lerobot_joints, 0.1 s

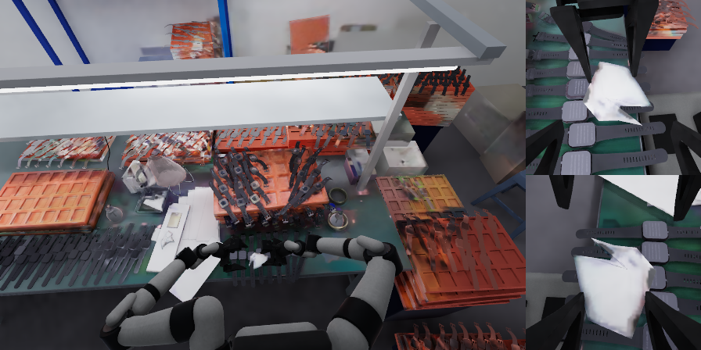R joints -71 37 -102 -88 48 -11 -29, 364 17 103, -6 76 -65, 100 8 0, 49. L joints -20 70 -39 -118 24 -1 -57, 364 97 130, -7 -82 -58, -100 9 0, 88. Camera -47 31 1179, 63 -3 -78, -6 -100 -1
{"right_j1.pos": -70.6, "right_j2.pos": 36.5, "right_j3.pos": -102.0, "right_j4.pos": -88.0, "right_j5.pos": 47.7, "right_j6.pos": -11.2, "right_j7.pos": -29.2, "right_grip.pos": 54, "left_j1.pos": -19.9, "left_j2.pos": 69.7, "left_j3.pos": -39.0, "left_j4.pos": -118.5, "left_j5.pos": 24.2, "left_j6.pos": -1.2, "left_j7.pos": -56.8, "left_grip.pos": 98}

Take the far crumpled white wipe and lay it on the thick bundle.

{"right_j1.pos": -70.8, "right_j2.pos": 35.9, "right_j3.pos": -101.9, "right_j4.pos": -88.4, "right_j5.pos": 47.6, "right_j6.pos": -10.8, "right_j7.pos": -28.7, "right_grip.pos": 51, "left_j1.pos": -20.0, "left_j2.pos": 69.5, "left_j3.pos": -39.3, "left_j4.pos": -119.0, "left_j5.pos": 24.0, "left_j6.pos": -0.7, "left_j7.pos": -56.6, "left_grip.pos": 100}
